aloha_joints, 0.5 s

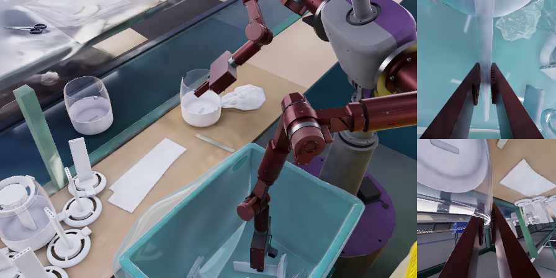R joints 64 90 -34 -113 70 72 -41, 470 -204 163, 70 -16 -70, 34 93 12, 6. L joints 161 -105 -85 -70 44 -19 -26, 398 279 -250, 3 27 -96, 54 81 24, 11. Camera 751 803 950, -22 -68 -70, -95 30 0
[2.814, -1.824, -1.481, -1.217, 0.774, -0.324, -0.447, 0.12, 1.117, 1.573, -0.590, -1.981, 1.228, 1.262, -0.717, 0.07]

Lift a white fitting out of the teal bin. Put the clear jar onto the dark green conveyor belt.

[2.746, -1.825, -1.497, -1.283, 0.777, -0.319, -0.446, 0.00, 1.183, 1.533, -0.557, -1.990, 1.284, 1.259, -0.783, 0.00]
